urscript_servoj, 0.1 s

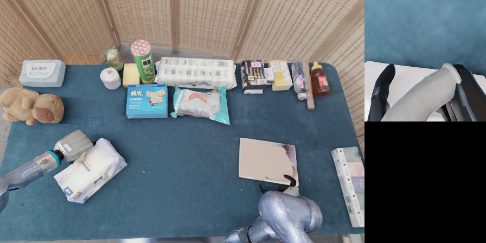R joints 73 -108 -14 -95 45 93 58, 335 -334 30, 79 32 -52, 39 -92 2, 92, tips -34 79 129, -50 157 131, -43 84 83, -61 79 76, -72 80 61. L joints -18 -96 -81 -49 59 -43 104, 419 367 26, -22 -3 -98, 75 -64 -15, 91, tips 20 78 135, 31 158 140, 29 76 82, 46 82 73, 59 83 56. Camera 236 -5 874, 36 0 -93, 2 -100 1
servoj([1.2751, -1.8881, -0.2384, -1.6505, 0.7862, 1.6165, 1.0040]) # right
rq_move(13) # right
set_thumb([-0.034, 0.079, 0.129]) # right
set_index([-0.050, 0.157, 0.131]) # right
set_middle([-0.043, 0.084, 0.083]) # right
set_ring([-0.061, 0.079, 0.076]) # right
set_little([-0.072, 0.080, 0.061]) # right
servoj([-0.3190, -1.6835, -1.4101, -0.8468, 1.0223, -0.7465, 1.8216]) # left
rq_move(20) # left
set_thumb([0.020, 0.078, 0.135]) # left
set_index([0.031, 0.158, 0.140]) # left
set_middle([0.029, 0.076, 0.082]) # left
set_ring([0.046, 0.082, 0.073]) # left
set_little([0.059, 0.083, 0.056]) # left

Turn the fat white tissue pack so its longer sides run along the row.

servoj([1.2121, -1.9269, -0.3509, -1.6569, 0.6205, 1.6595, 1.0478]) # right
rq_move(1) # right
servoj([-0.3598, -1.6909, -1.4051, -0.8259, 1.0102, -0.8485, 1.9019]) # left
rq_move(4) # left
set_thumb([0.020, 0.079, 0.134]) # left
set_index([0.031, 0.158, 0.141]) # left
